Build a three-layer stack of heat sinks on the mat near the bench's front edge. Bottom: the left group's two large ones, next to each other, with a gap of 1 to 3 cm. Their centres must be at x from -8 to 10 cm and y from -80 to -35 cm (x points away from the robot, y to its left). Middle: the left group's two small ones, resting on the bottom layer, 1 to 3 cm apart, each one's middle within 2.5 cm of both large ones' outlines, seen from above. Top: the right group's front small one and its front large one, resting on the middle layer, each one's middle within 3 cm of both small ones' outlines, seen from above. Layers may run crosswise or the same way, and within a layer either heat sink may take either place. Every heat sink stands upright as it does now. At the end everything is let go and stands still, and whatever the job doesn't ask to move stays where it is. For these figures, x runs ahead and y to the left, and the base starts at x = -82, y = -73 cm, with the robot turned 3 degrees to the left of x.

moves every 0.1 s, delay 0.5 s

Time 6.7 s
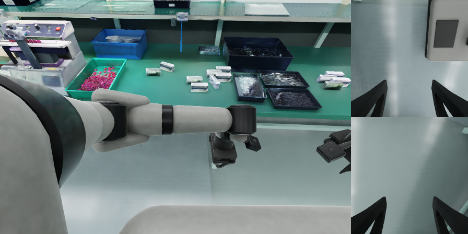C546 R620623319500600499475501597056e616511255 L535634330500600501498501400055e465560307

B519500500
B519500500
B518500500
B518500500
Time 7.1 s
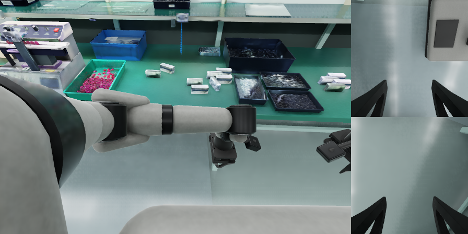C546 R621622315500600499476501597055e617510251 L536634326500600501498501400055e466559303

B518500500
B519500500
B519500500
B519500500
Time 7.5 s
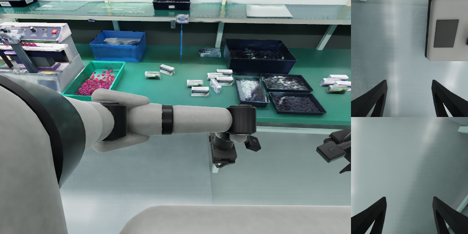C545 R621620318500600499475501597056e617508254 L536632329500600501499501400055e466557306

B519500500
B519500500
B519500500
B519500500
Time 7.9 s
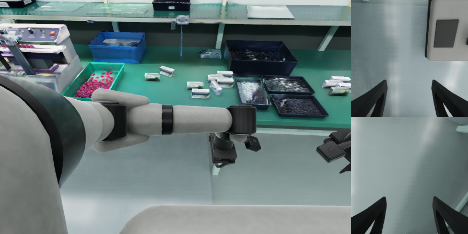C546 R623622316500600499475501597055e619510252 L537633326500600501499501400055e467559304

B519500500
B519500500
B519500500
B519500500
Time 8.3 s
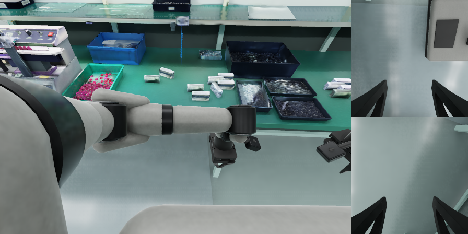C546 R621623314500600499476501597055e616511250 L535635326500600501498501400055e465560304

B519500500
B519500500
B519500500
B519500500
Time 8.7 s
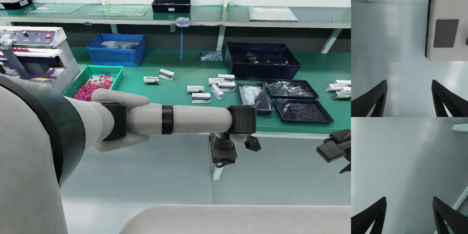C546 R621622316500600499476501597055e616510252 L535633327500600501497501400055e465559305

B519500500
B519500500
B519500500
B519500500
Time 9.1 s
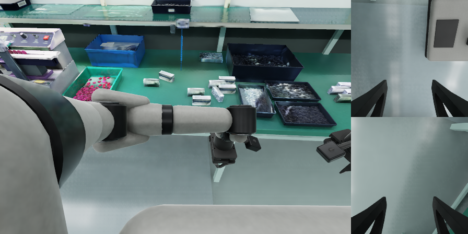C546 R619623314500600499477501597055e614511250 L533634327500600501497501400055e463560305

B519500500
B519500500
B519500500
B519500500
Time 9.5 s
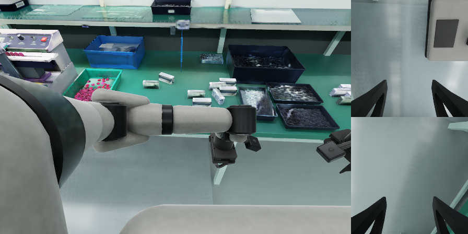C546 R622622318500600499475501597056e618510254 L536634329500600501499501400055e467559306

B519500500
B519500500
B518500500
B518500500
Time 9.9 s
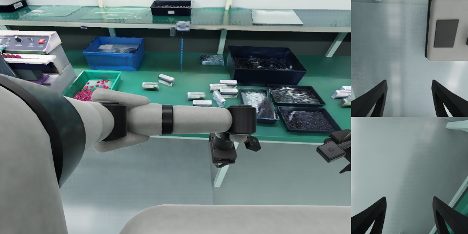C545 R622621321500600499474501597056e619509257 L536633331500600501500501400055e467558307

B518500500
B519500500
B519500500
B519500500
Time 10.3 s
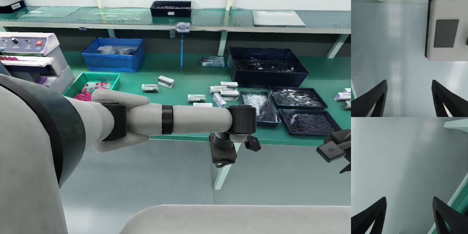C546 R623622317500600499475501597056e620510253 L538634327500600501499501400055e468559304

B519500500
B519500500
B519500500
B519500500
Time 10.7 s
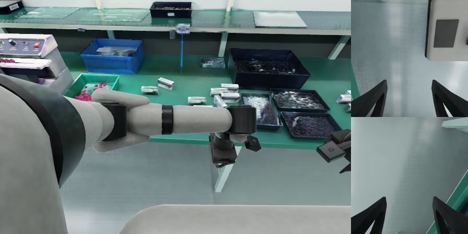C545 R623619320500600499475501597056e619508256 L537631330500600501499501400055e467557307

B519500500
B519500500
B519500500
B519500500
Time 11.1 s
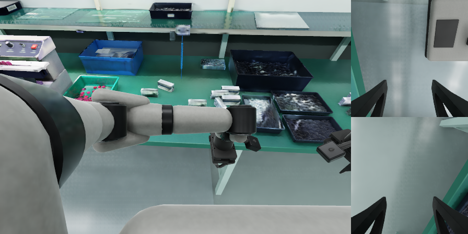C546 R621623318500600499475501597056e617511254 L535635329500600501498501400055e465560306

B519500500
B519500500
B519500500
B519500500
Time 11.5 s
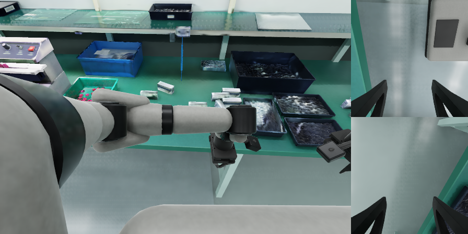C546 R619624321500600499475501597056e616513257 L534636332500600501499501400055e464561308

B519500500
B519500500
B519500500
B519500500
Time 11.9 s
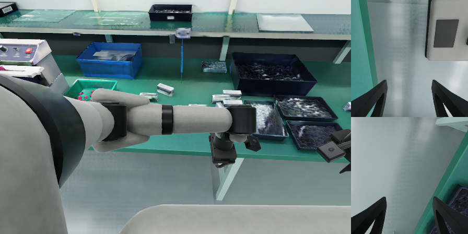C546 R622622317500600499475501597056e619511253 L537634328500600501499501400055e467559304

B519500500
B518500500
B518500500
B519500500
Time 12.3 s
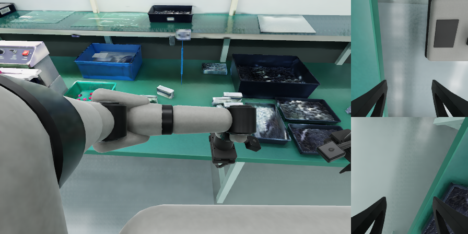C546 R627618317500600499475501597056e623507253 L542630328500600501499501400055e472555305

B519500500
B519500500
B519500500
B519500500
